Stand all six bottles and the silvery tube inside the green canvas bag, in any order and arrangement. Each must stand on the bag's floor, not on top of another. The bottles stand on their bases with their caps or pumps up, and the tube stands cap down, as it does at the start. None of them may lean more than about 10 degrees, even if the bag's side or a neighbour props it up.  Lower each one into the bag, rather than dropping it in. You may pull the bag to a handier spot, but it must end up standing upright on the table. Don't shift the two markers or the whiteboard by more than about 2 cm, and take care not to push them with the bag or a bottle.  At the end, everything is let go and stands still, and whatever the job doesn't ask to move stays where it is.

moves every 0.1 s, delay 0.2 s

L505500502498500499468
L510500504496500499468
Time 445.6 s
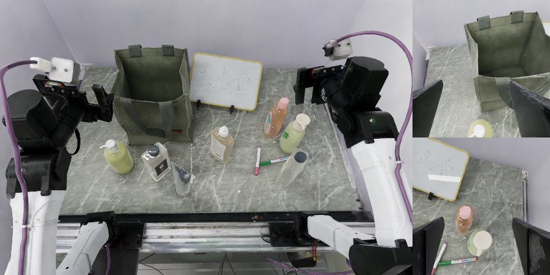C559 R576626372492532594597483514091 L430618352512510599599508487090

L521499508492499497477
L526494511489497496500
L531490512488494495500
L530490511487491496500
L525494508487489496500
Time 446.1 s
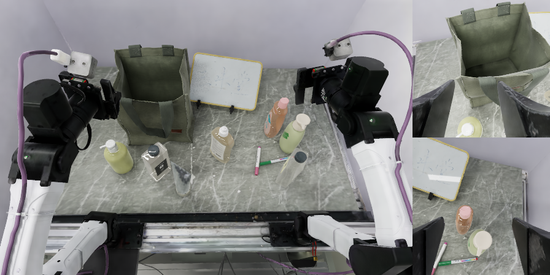C559 R576626372492532594597483514091 L440619355518520596598505481059

L524496506488487497500
L525499505488486497500
L528497503489487497500
L530496502491487497500
L529499502491486497500
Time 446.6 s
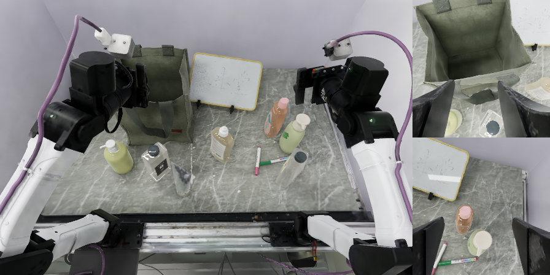C559 R576626372492532594597483514091 L457621360515538591599500483059

L530502501491486498500
R501502500498500500487 L531503500492486498500
R502504500497501500487 L530504499493487499500
R502506501496501501491 L529505498494487499500
R504507501494502501500 L529507497495487499500
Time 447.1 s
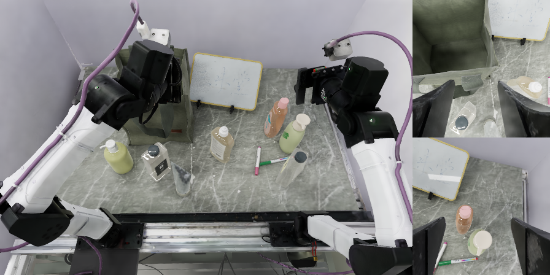C559 R576627372492533594597483514083 L475623361509550586600498491059

R506508502492503502500 L529508497495487500500
R507508501491504502500 L529510496495487500500
R509507501490505503500 L527514496496487501500
R509509500489505504500 L524518495496487501500
R510510499487506504500 L522520495496487502500
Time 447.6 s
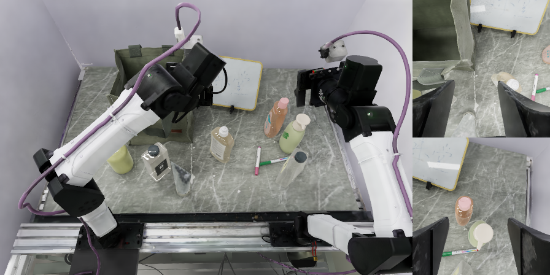C559 R577633372493543590598484515079 L493628360503558581600497499059

R509513499486506504500 L522521496497487501500
R509514498486506504500 L521522496498487501500
R509515497486506504500 L519525495498488502500
R510516496485507504500 L518526496498489502500
R509517496485507505500 L517527498499489502500
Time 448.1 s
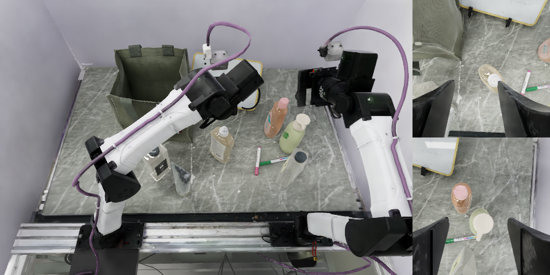C559 R580639373497558582599488512079 L507639358495565576600498509059

R509516497486507504500 L514526500500490502500
R510523496485507504500 L510525503501492502500
R509525496485507504500 L506522505502494502500
R507519497488506504500 L501512506503495501500
R505516498492505503500 L498507506504496501500
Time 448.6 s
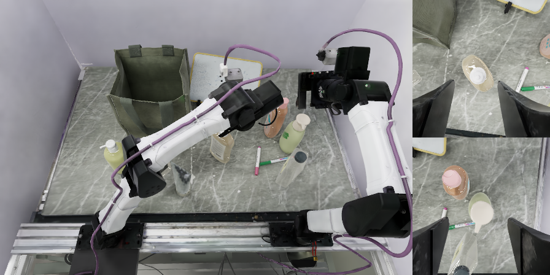C559 R584648372500573569600493507079 L517653356488569571599500516059

R503512499496504502500 L497502505504496501500
R503510500499503502500 L495500504504497502500
R503513500498503502500 L494496504504497501500
R503512501499503502500 L494496504504498502500
R502508503500503501500 L493495503504498502500
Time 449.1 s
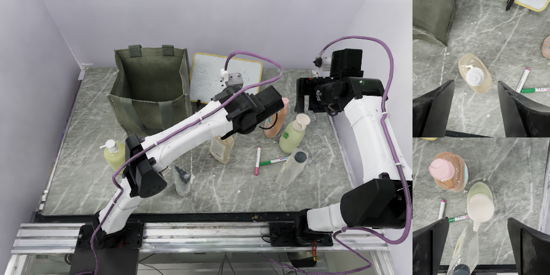C559 R585656371501580560600496504079 L518657356487570571598500518059

R502508504 L493494503505498501500
R502509504 L492493503505498501500
R502509504 L493491502504498500500
R502506504 L494484502505498498500
R502501505502502501500 L494482502505498498500
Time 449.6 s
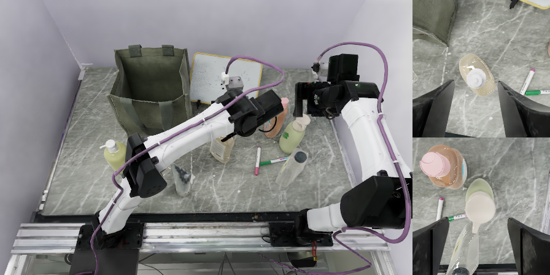C559 R585660370501581558600496504079 L518660357485570570598503519059

R502498505502502501500 L494482502505498498500
R502497504502502501500 L494484502504499499500
R502497504502502501500 L496488501503499499500
R502497504502502501500 L498495500
R502497504 L499500500
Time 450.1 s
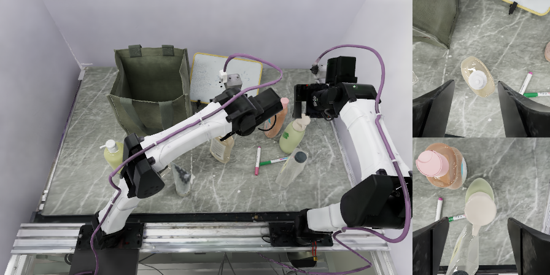C559 R585662370501582558600496503079 L517657357485567572598500520059

R501498503
R500498502 L500502499
R500499502 L500502499
L500502499
L500502499
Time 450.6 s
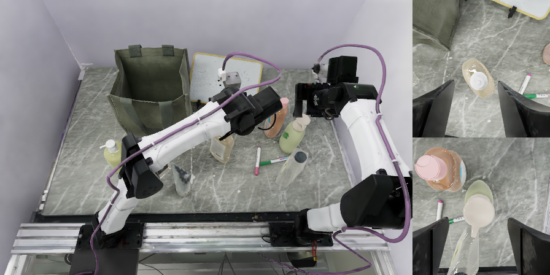C559 R586661371502581559600497502079 L516656357485566573598500520059

L500502499
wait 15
R500506500 L501505500
R500511500 L501510501500499500500
R500523501 L501520501500497500500
R500534499 L502526502500496500500
R500533497 L503520503501496498500
R501527498 L505516505502496497500
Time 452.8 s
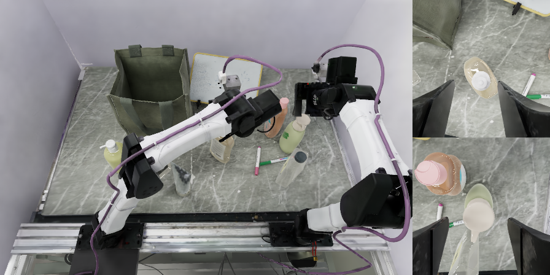C559 R586663372502580560600497501079 L516660357482567572598503521059

R501521501 L505515505502496497500
R501521500501501500500 L504516505502496498500
R500520498 L503516505502497498500
R500517498 L502515505502497499500
R500516498 L502515505502497499500
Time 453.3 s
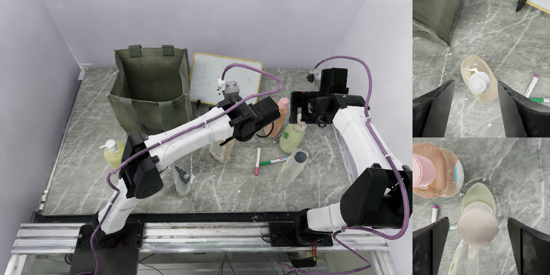C559 R586672372502581559600497501079 L516665357481568571597502525059

R499515497 L502511505502497499500
R499516496 L502512505502497499500
R499517496 L501513505502498500500
R499515495 L500512505
R499512495 L500510505
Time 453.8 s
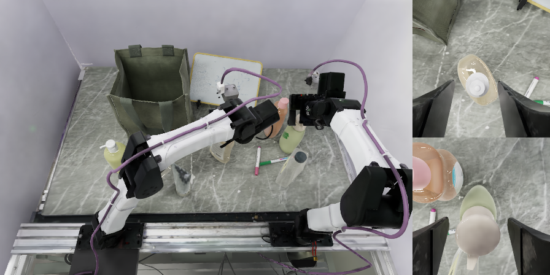C559 R586676373502580560600497501079 L517668357480568571596500526059

R499510495 L500506505
R499510495 L500505505
R499510494 L499505504
R499509494 L499505504
R499505496 L499505504
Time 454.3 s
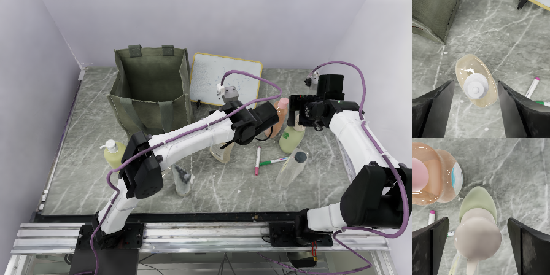C559 R586677373502580561600497501079 L517670357480568571596500527059

L499503503
L499502502
L500502501
hold
hold
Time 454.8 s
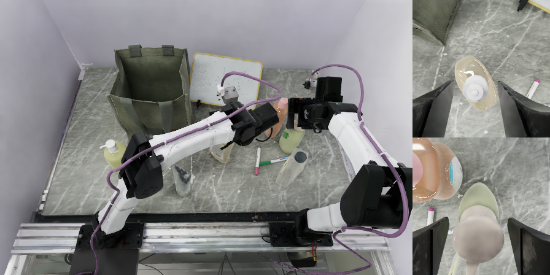C559 R586679372502581559600497501079 L517671358480567572596500527059

hold
hold
hold
hold
hold
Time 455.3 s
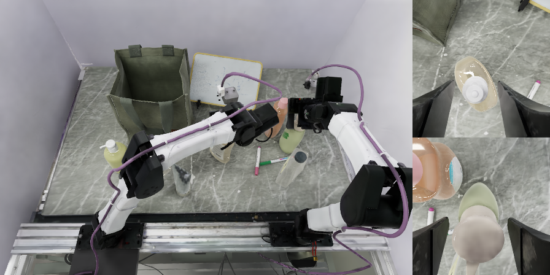C559 R586679372502581559600497501079 L517671358479567572596501527059

hold
L500499500500500500460
L500499500500500500460
R500499500500500500460 L500499500500500500460
R500499500500500500460 L501502498498500499470
R500499500500500500460 L501502498498500499470
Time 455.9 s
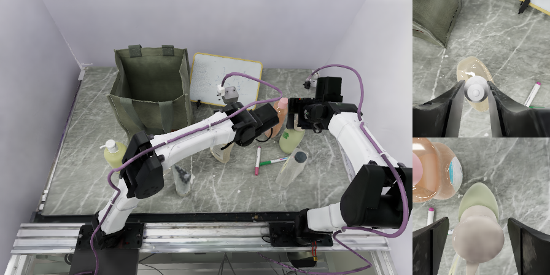C559 R586679372502581559600497501073 L517671358478565572596501528031

R500499500500500500460 L501502498498500499470
R500499500500500500460 L502495499499500499490
R500499500500500500460 L502489499500500498490
R500491501501500500490 L502476500501500497490
R500483503502500500490 L500464500503500496490
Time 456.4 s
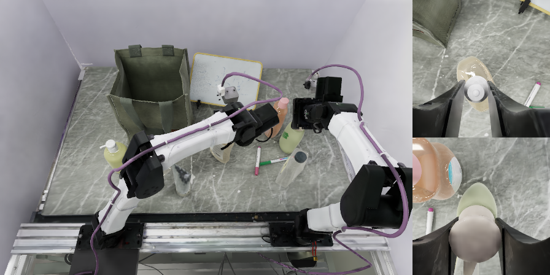C559 R586679372502581559600497500045 L517671358478566572596501528031

R500467503 L499452500504500495490
R500451503503500500490 L497441502506500495490
R501448506505500500490 L495443504508499495490
R501455509507500500490 L494454504508499496490
R500468506505500500490 L492468502506499498490
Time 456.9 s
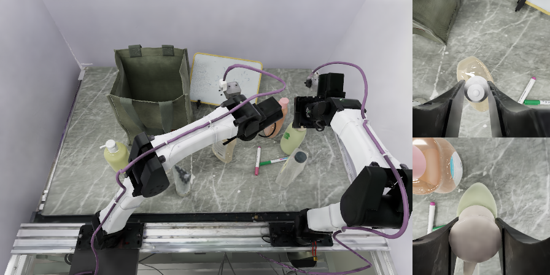C559 R586674370502582557600497500045 L518664358480568571596500527031

R500475503504500500490 L492474502506499500490
R500473505504500500490 L494472504507499498490
R500470509506500500490 L497469505508499496490
R500469511507500500490 L497468505508499495490
R500475511507500500490 L498468506508499495490
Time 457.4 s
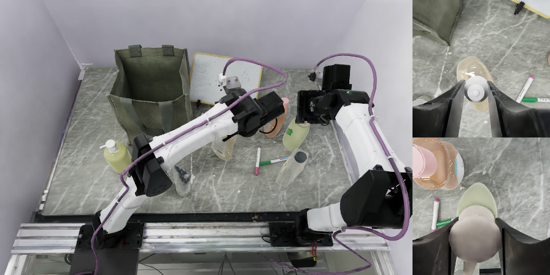C559 R586668370502583556600497500045 L517661357479568570596501527031

R500480510506500500490 L498471506508499496490
R500483509506500500490 L497473506508499496490
R500483510506500500490 L497475505507499496490
R501482511507500500490 L497475505507499496490
R501482511507500500490 L497476505507499496490
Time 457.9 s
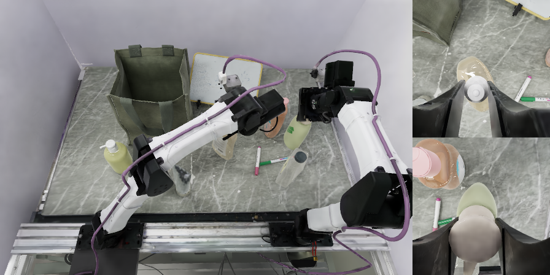C559 R586666370502583556600497500045 L517659357480568570596500527031

R500483511506500500490 L497477505507499497490
R500487509505500500490 L496480504506499498490
R500492506504500500490 L496481504506499498490
R500498503 L496485503505499499490
L496490501503499499490
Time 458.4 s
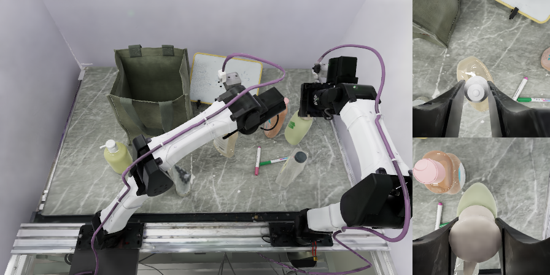C559 R586661372502580560600497500045 L518657358481567572596497528031

L498494500
L499497499
hold
L501502499
R500502499 L501502499
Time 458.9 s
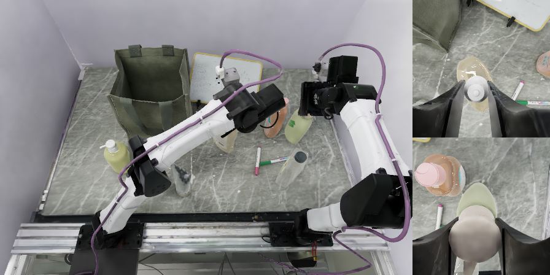C559 R586661373502579561600497500045 L517653359481564575596495528031

R499503498 L501502500
R500503498 L501502500
R500503497 L502502500
R499502498 L502502500
R500500498 L502503500
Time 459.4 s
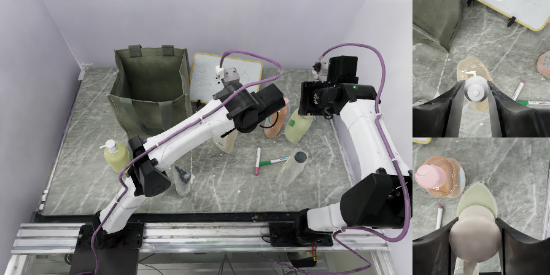C559 R586661373502579561600497500045 L516653359481564574596496528031

L502504500
L501505500
L501505500
L501499500501500499490
L500493500502500497490
L497478501505502495490
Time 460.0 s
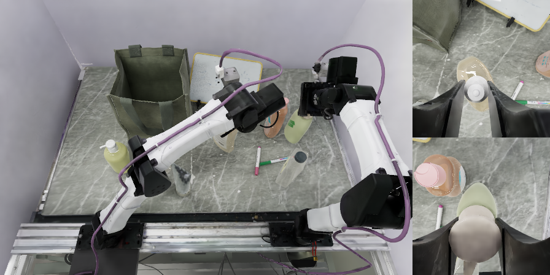C559 R586661373502579561600497500045 L516652359481564575596495528031

L493464503507504493490
L492462503508504493490
L489454505508506493490
L487453507508508494490
L486455509508509496490
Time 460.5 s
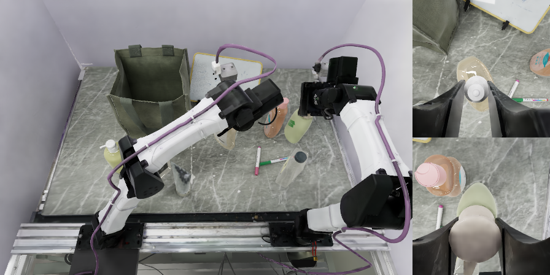C559 R586661373502579562600497500045 L515645358486562577596489525031

L483456511508510497490
L483454512507511497490
L485454512507512496490
L488453511507513495490
L491452510508515493490
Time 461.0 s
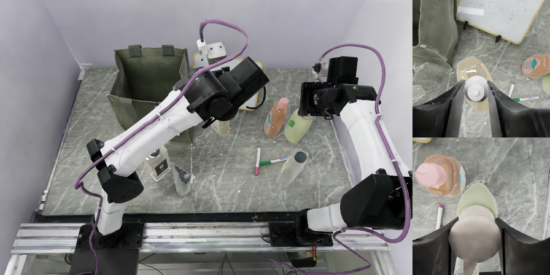C559 R586661373502579562600497500045 L507629359494555583598486515031

L493448508509515491490
R501497496 L492444508510516490490
R503492493499501499490 L492443509511516490490
R504488490499502498490 L493443509512516490490
R500475484500503498490 L487437510515517489490
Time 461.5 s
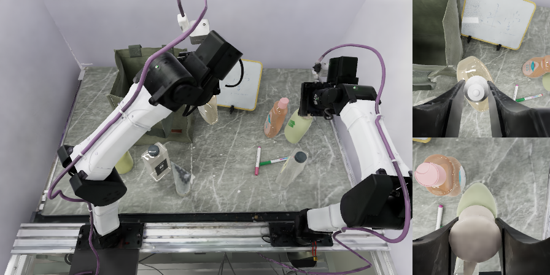C559 R586661372502579561600497500045 L497616361503550586599487504031

R497462481501504497490 L482431510517518488490
R488453482502505498490 L478433511517517489490
R480452483503505499490 L477438512517515490490
R477463485502504500490 L485448512515514492490
R472475484499503501490 L488460514513514494490
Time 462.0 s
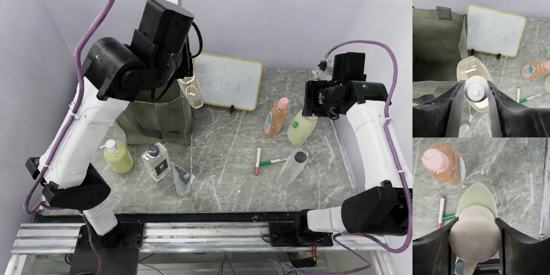C559 R585652367504579561600497498045 L483601363513543589599485493031

R469482484497503502490 L487467517512514496490
R471485487498503501490 L490472516511514496490
R466490492499502501490 L490478518509513497490
R464496497498502501490 L493483522509513498490
R466499500498502500490 L499487523508514497490
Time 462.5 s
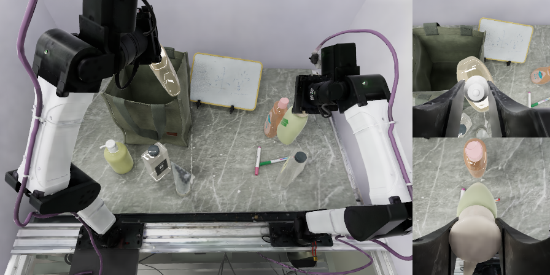C559 R572643361500579561600500500045 L467594365514539591599488490031

R464504505 L502495527506514498490
R464510511499502498490 L506496530506514497490
R461515514499502497490 L508497532507514496490
R471512515499502498490 L513492529508514495490
R471512518501503498490 L516498534508514495490
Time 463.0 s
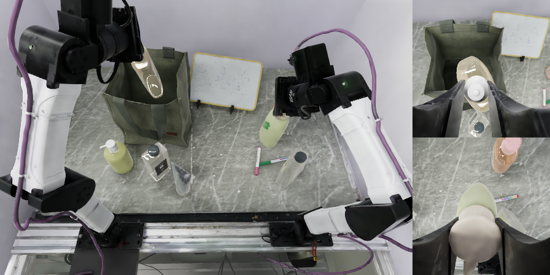C559 R557644358496581558600502504045 L457599370513546588599492490031

R469511519503502498490 L518500537508514494490
R461512521504501497490 L517510544506514494490
R466510518504501498490 L517503539507513494490
R467513519504501498490 L520505541508513494490
R468515519504502498490 L524509545508514493490
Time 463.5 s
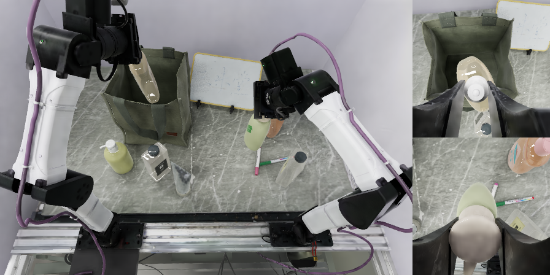C559 R544650360495583555600501508045 L454608375514553584599493488031

R464518519505502498490 L527517550507514493490
R469517516504501498490 L525511544507513492490
R472523515503502498490 L528512546508513492490
R477527515504502498490 L532512547509513491490
R480532514503503496490 L534513546509513491490
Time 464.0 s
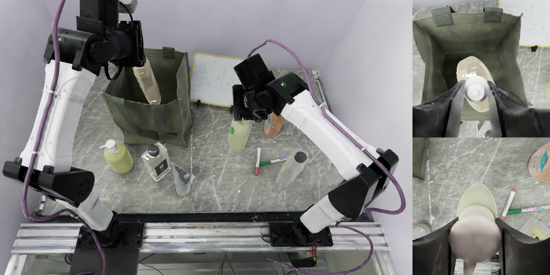C559 R531656362492583556599502511045 L454618382516557580599493485031

R483539511502502496490 L537512546509512490490
R488538511502502496490 L539509542509512490490
R492533510503503497490 L539504537510512489490
R494527511504503497490 L538499533510512489490
R494522511504503497490 L536498529510511489490
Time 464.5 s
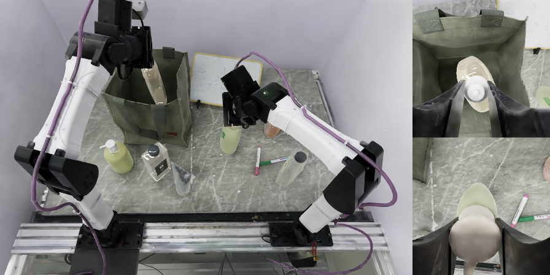C559 R526667363492583555599502512045 L458627391518559579598492484031

R495520510504502497490 L532498526509511490490
R497519509503502497490 L530499524508510490490
R498519507502502496490 L528500523507510491490
R498518506502502496490 L527501523507510491490
R498517506502502496490 L527502523507510491490
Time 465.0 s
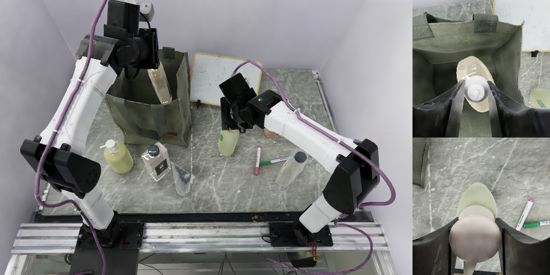C559 R525672364492582557599502511045 L461630394519558579598491482031

R499518506502502496490 L527501522507510491490
R499515506502502496490 L527498521508510491490
R499513506502502496490 L526495521508510491490
R499510506502502496490 L526493520508510491490
R499510505502502496490 L525492519508510491490
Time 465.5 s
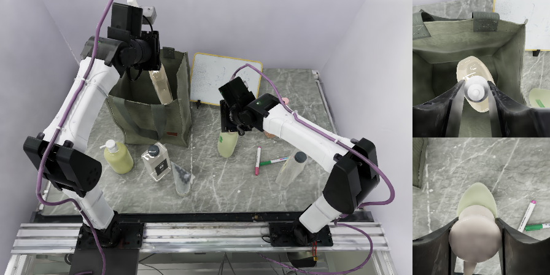C559 R525675365492582557599502511045 L461633395519560578598491482031

R500510505501502496490 L525492519509510491490
R500510504501502495490 L525491519509510490490
R500509503501502496490 L524491518508509491490
R501506502501502497490 L522489515508508492490
R501501502 L517487512508507493490
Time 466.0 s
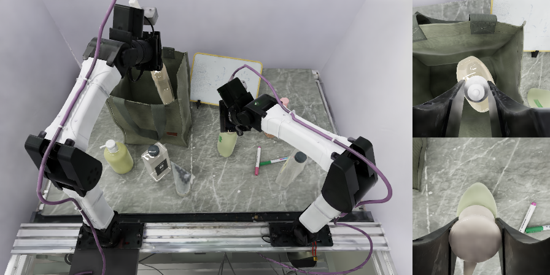C559 R524677365493582557599501511045 L463635396522559578598490481031

R502498502 L513483508508506494490
R501499501 L510483506507504495490
L506486504505502496490
L502489502504501498490
L500493500
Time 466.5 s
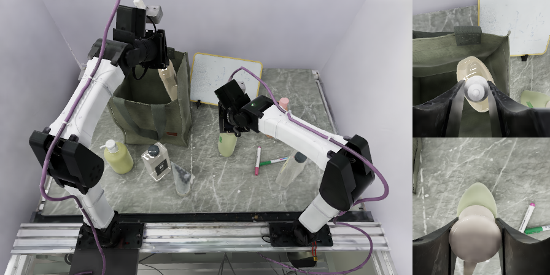C559 R524678366496581558600499509045 L468634400530554579595485474031

L498495499
L498496499
L498496499
R500503500 L498496499
R500507499 L498496499
R500507499500500500534 L498496499
R500506499500500500534 L498496499
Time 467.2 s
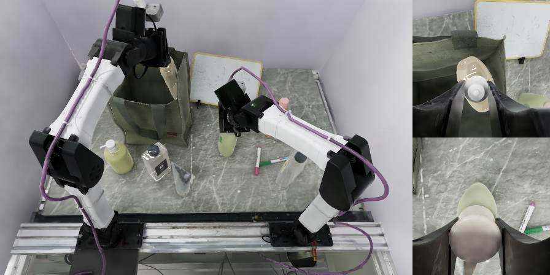C559 R524678366496581559600499509045 L468633400531552579595485473031

R500503499500500500532 L498497498
R502505496 L499497498
R504507493496499498500 L499497498
R505507492496499498500 L499497499
R505507492496499498500 L498498499
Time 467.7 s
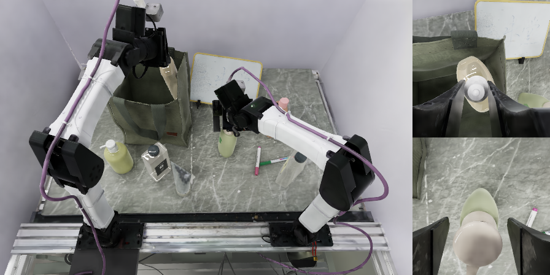C559 R523678368495579561600500508078 L468633400531552579595485473031

R504507492496499498500
R504506493496499498500
R503496494497499498500
R502486495 L500502500
R500471497
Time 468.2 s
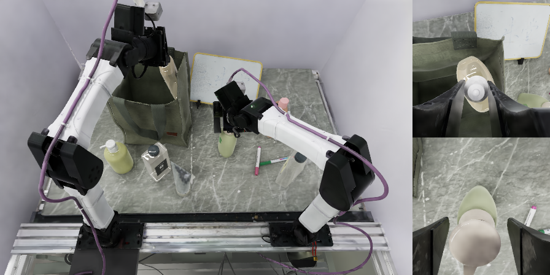C559 R524679367496580560600499508078 L468632400531551580595485473031

R497455501
R496446502 L502509501498501501490
R498446500 L504516502496502501490
R501464497 L504516502496502501490
R508469499 L505524503495503501490
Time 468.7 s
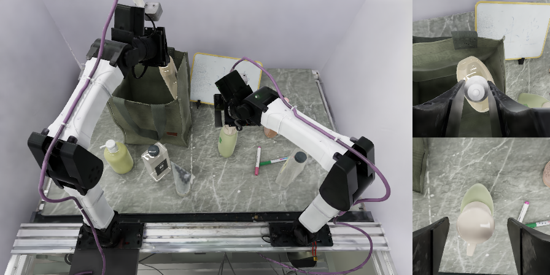C559 R524668367496580560600499508078 L468632400531552580595485473031

R514473501496500498500 L506532504494505502490
R523471508497501498500 L507539504493505503490
R531472516 L508539504493506503490
R532482515497501498500 L508534505494506502490
R534490515496500498490 L508533507494506502490
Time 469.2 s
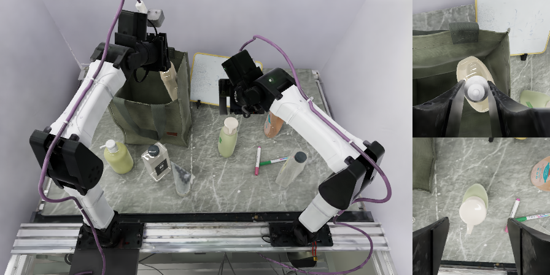C559 R528653368496579561600500507078 L468638399531555577595485473031

R533492516497499498490 L509534508494506502490
R535492520498499498493 L510539508493506502490
R526494517 L509538507493505502490
R525494518499498500489 L508541505492505502490
R527497518499497500489 L508541505493505502490
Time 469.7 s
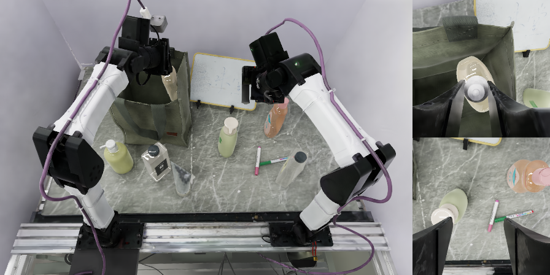C559 R543648374501581559600498501069 L469643400532557576594486470031

R534496522500498500492 L508541506493505502490
R528497519 L508537505493505502490
R527499520 L508537506493504502490
R526500521502497501500 L508538505493504502490
R529502523502498501500 L508540504493504503490
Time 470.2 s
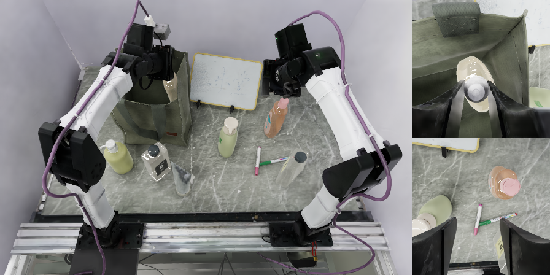C559 R557647379504582557600497498058 L470650401533559574594486470031

R522501522503498501500 L508537503493504503490
R515506520503497501500 L509539504493504503490
R510509519503496501500 L510538504494504503490
R510513518502497501500 L510538505494504503490
R511511517502498501500 L509536504494504503490
